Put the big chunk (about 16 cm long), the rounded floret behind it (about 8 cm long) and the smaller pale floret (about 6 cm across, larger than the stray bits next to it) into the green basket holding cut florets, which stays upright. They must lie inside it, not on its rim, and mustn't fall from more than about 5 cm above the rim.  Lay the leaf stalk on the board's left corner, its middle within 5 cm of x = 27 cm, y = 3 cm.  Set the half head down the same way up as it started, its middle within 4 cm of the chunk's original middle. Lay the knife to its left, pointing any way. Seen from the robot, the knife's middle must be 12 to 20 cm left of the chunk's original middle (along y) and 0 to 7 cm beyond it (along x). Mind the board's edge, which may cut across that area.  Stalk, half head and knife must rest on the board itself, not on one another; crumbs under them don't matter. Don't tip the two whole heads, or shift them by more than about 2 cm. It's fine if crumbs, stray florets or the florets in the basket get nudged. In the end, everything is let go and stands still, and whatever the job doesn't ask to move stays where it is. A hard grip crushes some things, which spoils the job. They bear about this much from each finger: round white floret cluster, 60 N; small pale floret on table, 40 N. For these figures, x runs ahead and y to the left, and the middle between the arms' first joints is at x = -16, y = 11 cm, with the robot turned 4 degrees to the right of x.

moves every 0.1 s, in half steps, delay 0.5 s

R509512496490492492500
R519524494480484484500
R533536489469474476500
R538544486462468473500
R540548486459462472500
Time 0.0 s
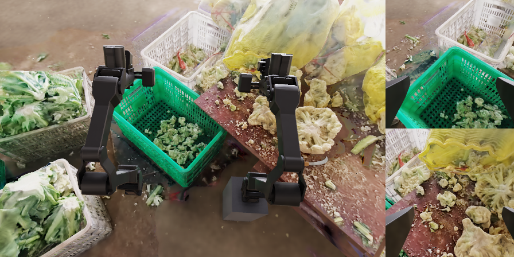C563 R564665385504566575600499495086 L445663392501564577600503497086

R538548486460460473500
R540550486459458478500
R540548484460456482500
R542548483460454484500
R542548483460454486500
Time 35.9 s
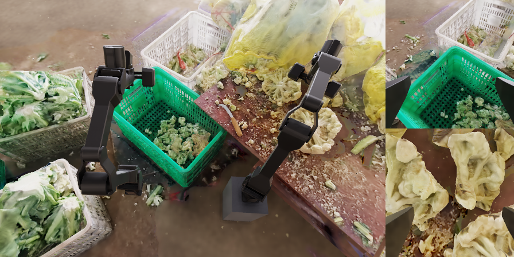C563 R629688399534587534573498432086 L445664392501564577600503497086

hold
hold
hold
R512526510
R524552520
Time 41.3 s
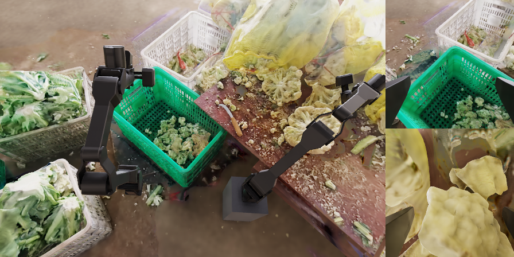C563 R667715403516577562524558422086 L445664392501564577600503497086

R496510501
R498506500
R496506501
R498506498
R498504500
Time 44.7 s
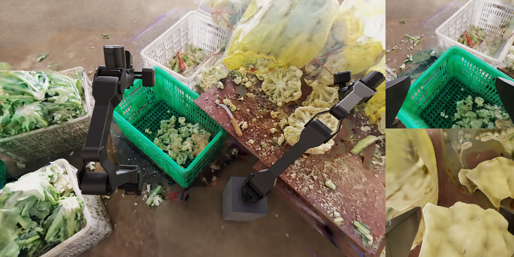C563 R667713406519574564524560424071 L445664392501564577600503497086

R502502498500500500460
R500500500500500500460
R500502500500500500460
hold
hold
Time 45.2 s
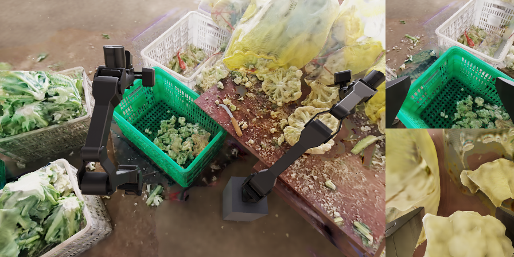C563 R667712406519574564525560424064 L445664392501564577600503497086

R501506496499502504490
R503508493500506508490
R504512491498508513490
R506516489499510515490
R506516489498510513490
R504516491498510513490
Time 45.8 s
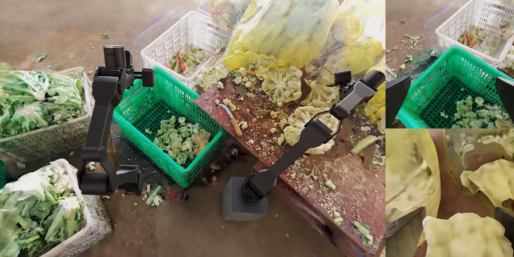C563 R667712406519574564524560424063 L445664392501564577600503497086

R504514491498510513490
R506514491498510513490
R504510491500508508490
R503510493500506508490
R501506496
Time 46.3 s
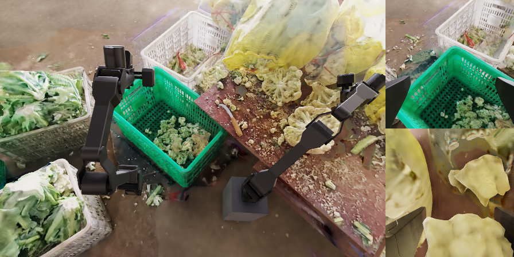C563 R668716403517577562511561421063 L445664392501564577600503497086

R500506498
hold
R498504500
R498504500
hold
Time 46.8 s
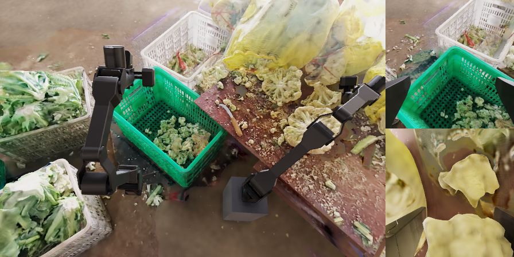C563 R669718401515578560501561421063 L445664392501564577600503497086

hold
hold
R500500500500500500514
hold
R500500500500500500505
R500500500500500500491
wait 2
R500500500500500500504
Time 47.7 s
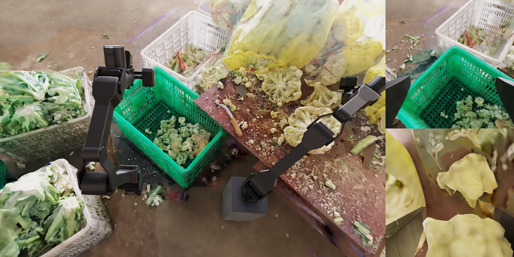C563 R669718401515578560501561421077 L445664392501564577600503497086

hold
R500500498500500500507
R500500498500500500505
R500498500500500500512
R500498500500500500510
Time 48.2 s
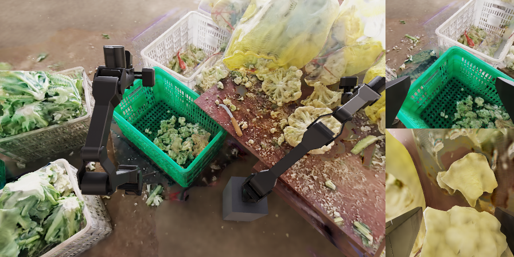C563 R669718401515578560501561421070 L445664392501564577600503497086

R500498500500500500505
hold
hold
hold
hold
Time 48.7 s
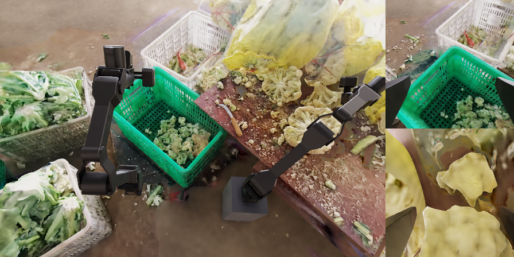C563 R669718401514578560501561421087 L445664392501564577600503497086

R495504503498506488500
R491510506495512476500
R491514508493514477500
R493510506495512485500
R497510507498506492500
R502514508
R501510504
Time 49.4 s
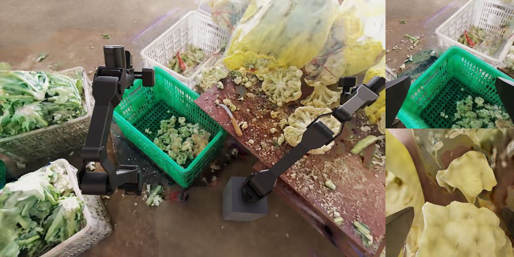C563 R668719402525578558504559419086 L445664392501564577600503497086

R498506502
R498506502
R498504502
R498504500
R496506501
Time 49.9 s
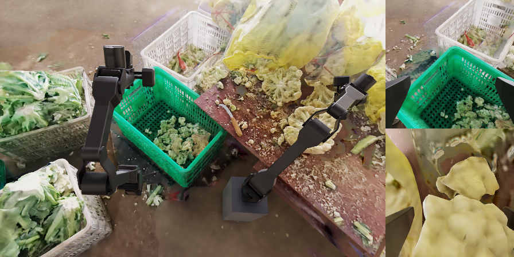C563 R668720403532577556504558418086 L445664392501564577600503497086

R498506500
R498504500
R498502500
hold
R500504502
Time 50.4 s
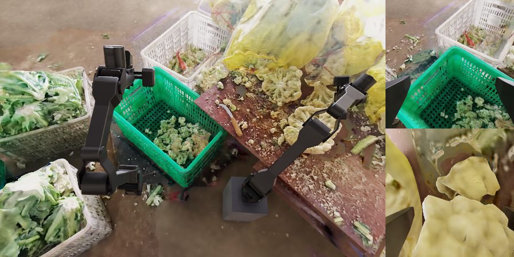C563 R668720403532577556504558419086 L445664392501564577600503497086

R500506502
R501504504
R499506504
R500506502
R498506500
R498506500
R498506500
R498506500
R498504500
